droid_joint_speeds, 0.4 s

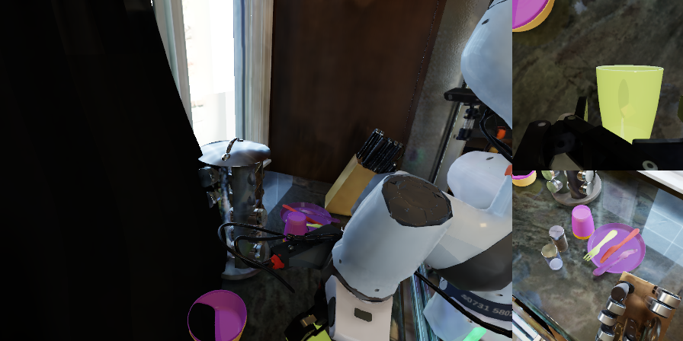R joints 32 -13 9 -166 -36 156 -74, 285 212 78, 25 -15 -96, -55 -83 -2, 84. Camera 255 538 532, 39 -83 -40, -90 -43 1

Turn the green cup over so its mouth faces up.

[0.24, 0.13, -0.39, 0.02, 0.81, 0.11, -0.88, 0.00]
